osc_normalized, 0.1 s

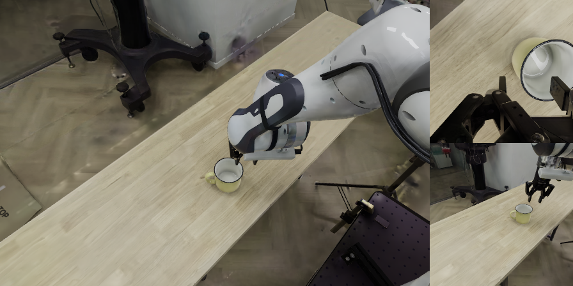R 511 -113 134, 8 13 -99, 63 77 16, 55. Camera 238 316 930, 40 -42 -81, -73 -69 0

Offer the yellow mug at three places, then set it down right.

[-0.003, 0.002, 0.002, 0.000, 0.000, 0.000, -0.25]
